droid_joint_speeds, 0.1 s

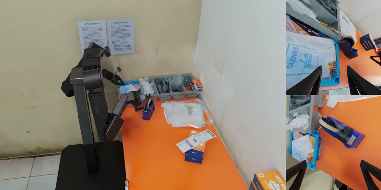R joints -8 19 36 -130 -40 -48 78, 304 -50 164, 34 58 -74, 14 -81 -57, 99. L joints -37 3 35 128 67 -17 -60, 198 252 155, 81 -40 -42, 0 -72 69, 44. Camera 120 -1542 1262, 11 82 -56, 99 -14 0

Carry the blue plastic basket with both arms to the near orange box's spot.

[0.32, -0.55, 0.74, 0.00, 0.74, -0.49, -0.04, 0.00, 0.00, 0.00, 0.00, 0.00, 0.00, 0.00, 0.00, 0.54]
